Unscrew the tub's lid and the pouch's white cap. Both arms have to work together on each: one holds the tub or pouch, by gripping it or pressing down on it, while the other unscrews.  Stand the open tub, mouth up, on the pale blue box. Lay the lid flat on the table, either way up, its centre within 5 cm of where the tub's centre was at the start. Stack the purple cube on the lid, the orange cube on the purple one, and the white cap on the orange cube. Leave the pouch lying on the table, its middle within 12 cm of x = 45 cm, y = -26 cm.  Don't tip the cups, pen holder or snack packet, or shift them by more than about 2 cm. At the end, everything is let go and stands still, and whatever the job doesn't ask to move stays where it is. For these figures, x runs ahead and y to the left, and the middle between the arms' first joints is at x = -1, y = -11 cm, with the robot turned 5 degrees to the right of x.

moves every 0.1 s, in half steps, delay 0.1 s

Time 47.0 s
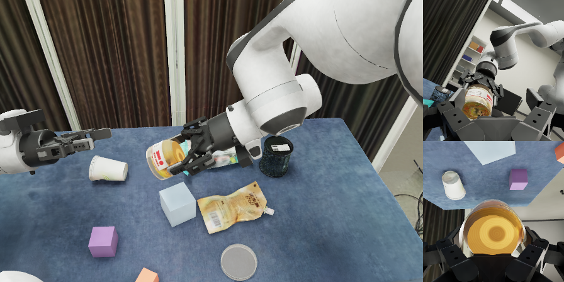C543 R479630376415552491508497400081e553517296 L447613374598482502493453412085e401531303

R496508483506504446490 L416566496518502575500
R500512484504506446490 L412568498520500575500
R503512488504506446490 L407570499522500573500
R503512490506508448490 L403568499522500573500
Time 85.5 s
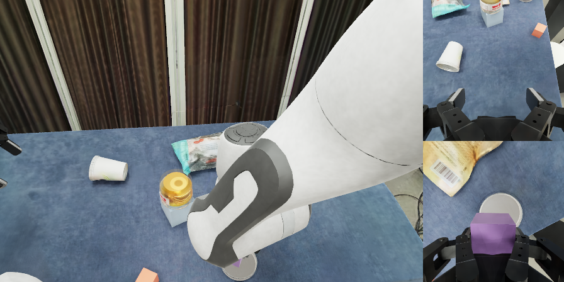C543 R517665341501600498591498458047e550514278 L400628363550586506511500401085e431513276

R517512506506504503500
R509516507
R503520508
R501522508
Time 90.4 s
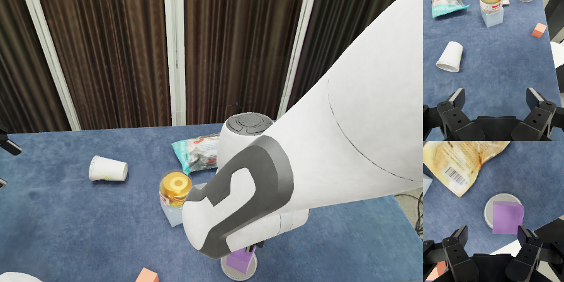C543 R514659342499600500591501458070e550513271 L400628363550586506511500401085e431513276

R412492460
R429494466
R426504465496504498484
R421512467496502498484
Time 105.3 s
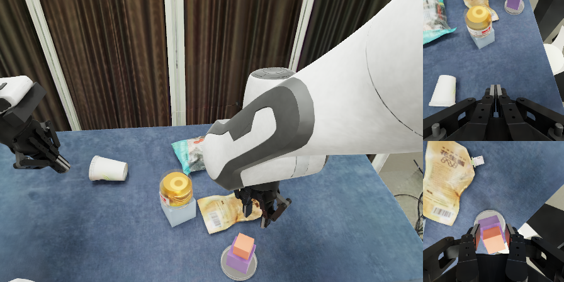C543 R528649351503599487572489432032e551513269 L427628366549587498495500400001e439513272

R510504517486526498500 L579496511500502500499
R512506518486530496500 L583496512500504500499
R514506520485532494500 L593496513500504500499
R510504515486526496500 L577498513
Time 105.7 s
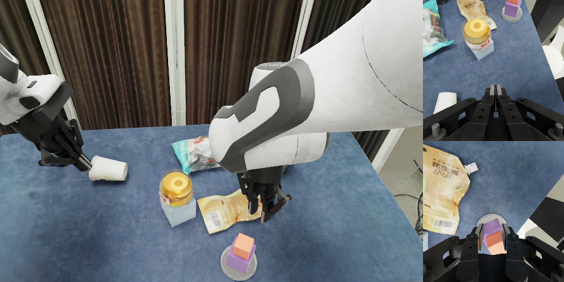C543 R530650354502598482563484424027e552513277 L438628367548588495490500401001e441513271

R508506517486526496500 L581498511500504500499
R510508517486528496500 L583496512502504500499
R512510519485532494500 L595496513502506500499
R509508513486526496500 L577496513
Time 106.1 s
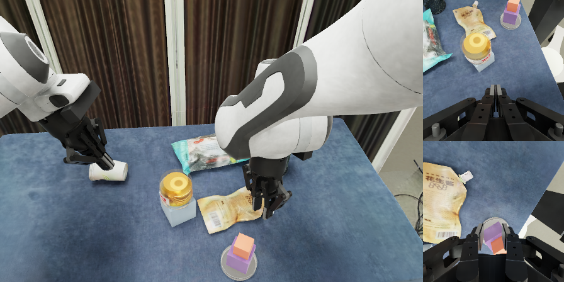C543 R533652357501597476552479417027e554514283 L450628368547588493484500401001e443513271

R508510515486526496500 L583496514500504500499
R508512515486528496500 L585494516500504498499
R510512517485532494500 L596492519500506498499
R507508513487524494500 L580492521
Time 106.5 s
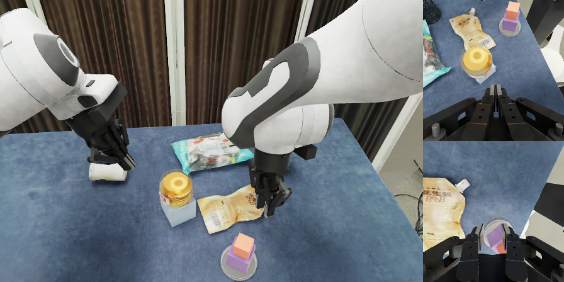C543 R535654360498596471541474413027e556515290 L461628368545589491479501402001e445513271

R508508515487526494500 L586492524498504498499
R508510517485528494500 L592494527498504496499
R510510519485532494500 L603496528498506496499
R508506515487524494500 L587498528497504494499
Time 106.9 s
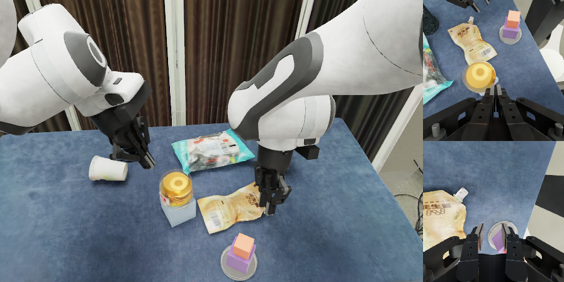C543 R537656363495594465527467409027e558518297 L473627369542590490474501404001e446513270

R508508517487524494500 L593504529497506494499
R508510517485528494500 L595510531495506493499
R508510519485532494500 L603514534495508493499
R511512523483534494500 L609526533495510493499
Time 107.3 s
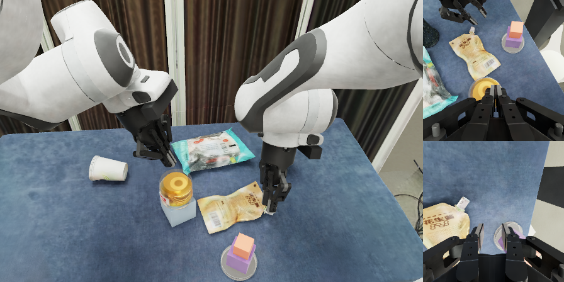C543 R539658365493592461516463409027e560520303 L483627370541590489470502405001e446514272

R511512525483536494500 L611538533495512495499
R509512523483534494500 L597542531492510497499
R507512523483536494500 L589556530492510497499
R503510525482536496500 L585566532492510497499
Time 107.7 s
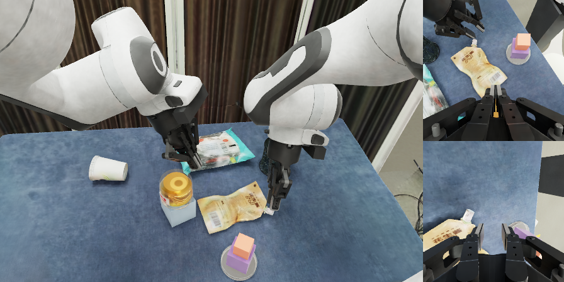C543 R542661369489589456500456410027e563523310 L496630371541590487464503407001e444514280

R501508522482536496500 L577570531494510497499
R499506524482536498500 L575582529494508497499
R497506524482536498500 L571588526494508497499
R493504523484536500500 L567590526492506497499
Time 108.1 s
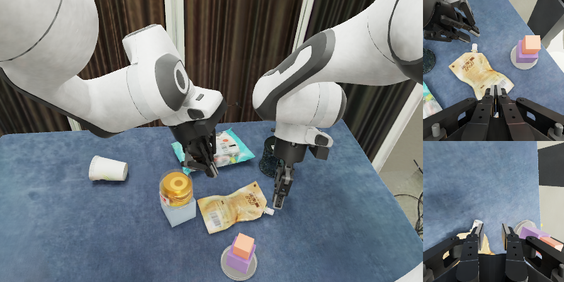C543 R546664372485586452485450415027e566527316 L505640373539591484458502409001e442517291

R486498518488530501500 L556572525493504495499
R482496516488526503500 L547564526495502495499
R480492514490524503500 L539558527494502497499
R480490514490522503500 L533552526
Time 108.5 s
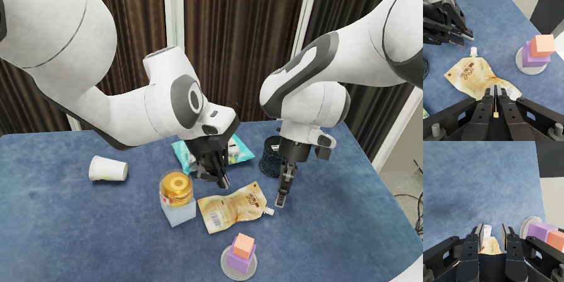C543 R548667375481584450474446420027e568530320 L512649373539590482455502411001e440522302

R481488512492520503500 L533548524496502500499
R481488510492518503500 L531542524
R479488508494516503500 L527538523
R477486507494516503500 L524534523
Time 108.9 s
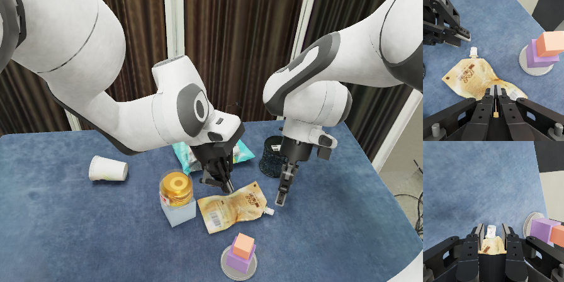C543 R549668376478583449468444423027e569532322 L514654374539590481453501412001e441525308

R477486507494514503500 L522534523
R477484507494514503500 L522534521496498500499
R479484508494514503500 L522534521
R477484505496512504500 L520530520
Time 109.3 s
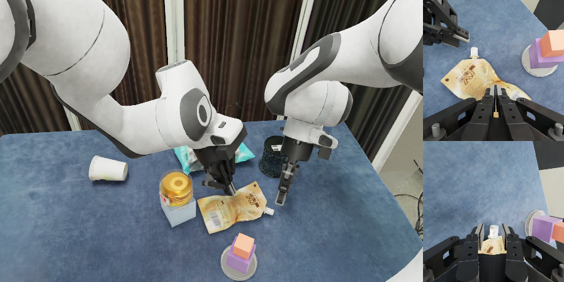C543 R549669377477582448465443426027e569533323 L516657374539590480452501412001e441526310

R475484503495510505500 L518524520
R476482501497510506500 L516520520
R474482501497508506500 L514516520
R476480501498508504500 L512516519
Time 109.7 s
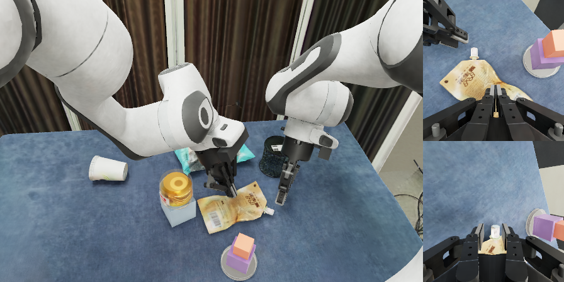C543 R549669378476582448463443427027e570534324 L517658374539590480452501412001e441528312

R480482502498506504500 L512516519
R486486500 L512516518
R490490499 L511514513
R496494498 L505510507
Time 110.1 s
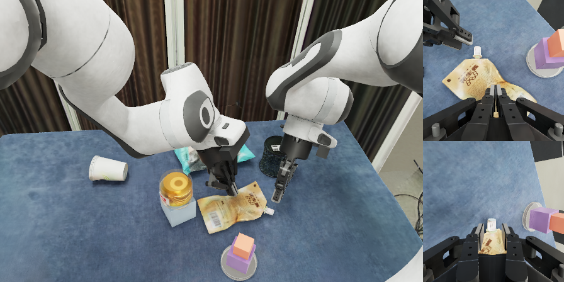C543 R547667378472580448462441429027e569534324 L518659376539590480453500412001e441529314

R500494496 L502502502
R502494496
R502494496 L496492498
R502494498 L496492498
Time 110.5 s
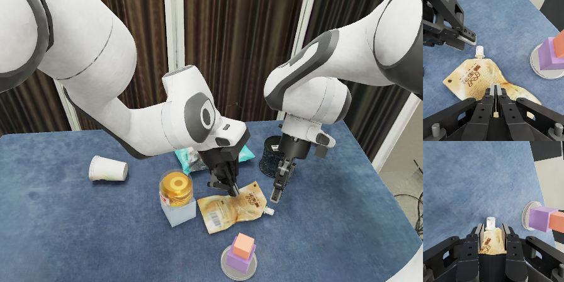C543 R546667378472580448462441429027e569534324 L519661377540589479453500412001e441531317

R502496496 L496492496
R500498496 L496492496
R500500496 L496492496
R501502494 L496492496
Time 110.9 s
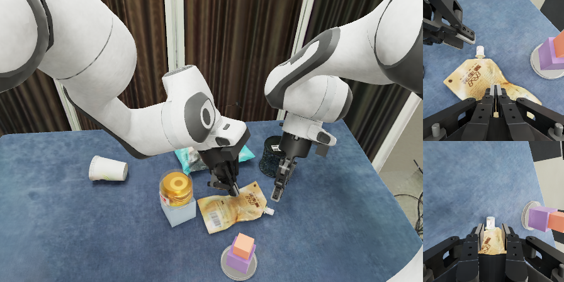C543 R546666378472581448462441429027e568533323 L519661377540589479453500412001e441531316

R500502496 L496494496
L496494496
L495498493
L495500491
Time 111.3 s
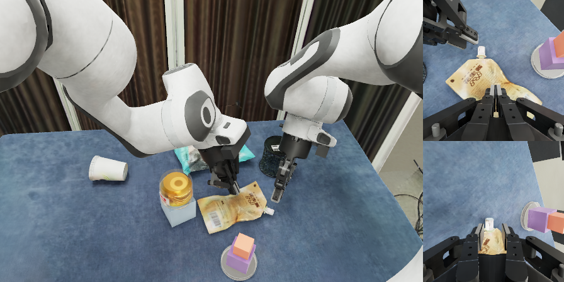C543 R546666378472580447462441429027e568533323 L519660377539590480453501412001e441530316

L495502491
L497502494
L498500496
hold
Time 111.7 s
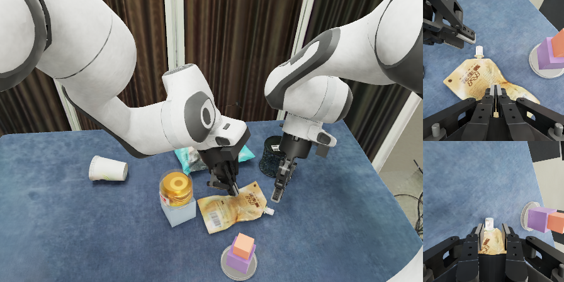C543 R546666378472581448462441429027e568533323 L518660376539590479453500412001e441530315

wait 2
R498516498 L500512500
R495530493 L500524502
R495530493 L500524502
R491534489 L502532504
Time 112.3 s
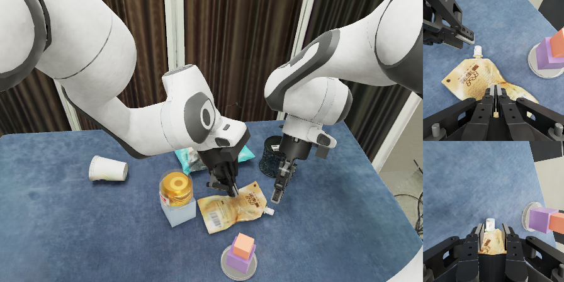C543 R546668377473581448462441429027e568533323 L518661376538590479453500412001e441530315

R489534491 L501538508
R487534490 L503544510
R489530495 L505540511
R486530496 L507542513
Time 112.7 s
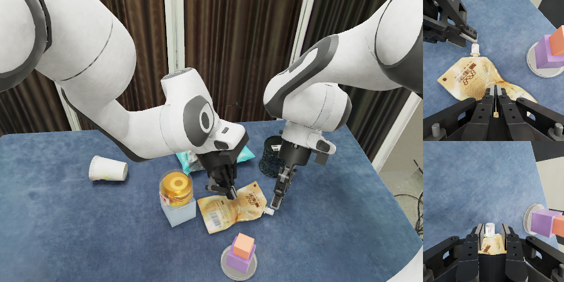C543 R546670375473581449461442429027e568533323 L517663375538590479454499411001e441530316

R486530498 L509542513
R486532498 L509542513
R484534496 L511544513
R486532498 L511542513
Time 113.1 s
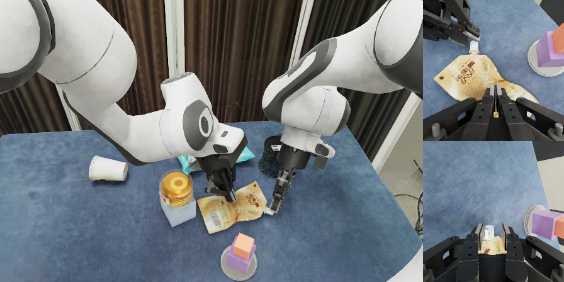C543 R546672374473581449461442429027e568533323 L517665375538590479454499411001e441532317

R488528501 L511536513
R487524505 L510530515
R489520507 L508526515
R489518507 L508524517
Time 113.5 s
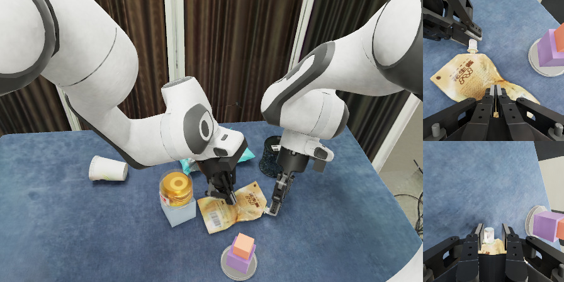C543 R545673373473581449461442429027e568534324 L517667374538590479454499411001e441533318

R491518507 L508524517
R493514507 L510522515
R495508509 L511516513
R499502508 L509508509
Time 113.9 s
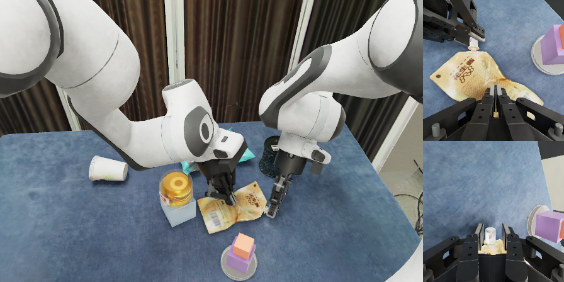C543 R544676373473581448462441429027e568535325 L517669376538590480454499411001e441534320

R499498506 L505502507
R500494502 L500496504
R500494498 L498494500
R500494496 L496494498
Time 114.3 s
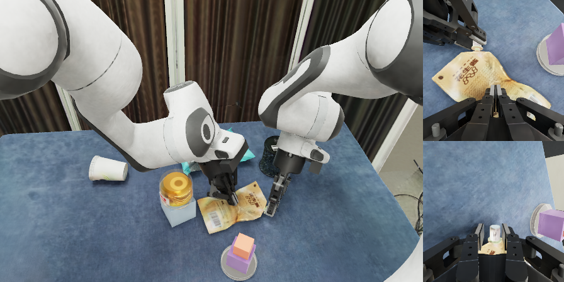C543 R544676374472581448462441428027e568536326 L519671377539590479453500412001e441536322

R501494494 L496494496
R501494494 L496494496
R501494494 L496494496
R500494496 L496494496
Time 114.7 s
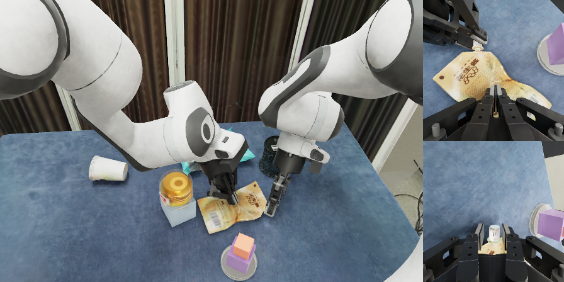C543 R544676374472581448462441429027e568536326 L519670377539590479453500412001e441536322

R500496498 L496494496
R502496498 L496494496
R502496498 L496494496
R502496498500500498473 L496494496
R502496498500500498473 L497496494
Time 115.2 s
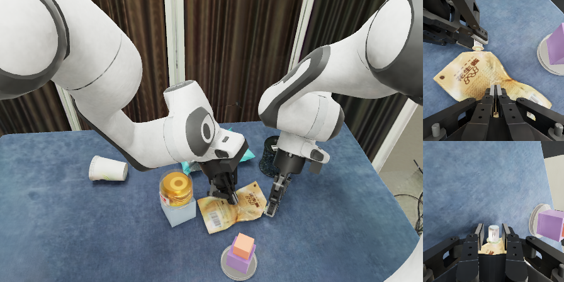C543 R544676374472581448462441429026e568536326 L519670377539590480453500412001e441536322

R502496498500500498475 L497498494
R502496498502500498485 L497500492
R502498498500500498485 L497500494
R500498498500500498485 L498500496
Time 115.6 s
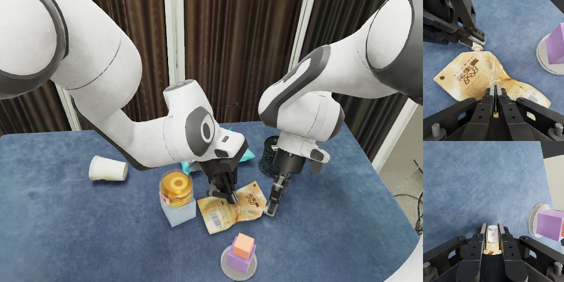C543 R544676374472581448462441429015e568536326 L518670377539590480453501412001e441535321

hold
hold
hold
hold
L500510500
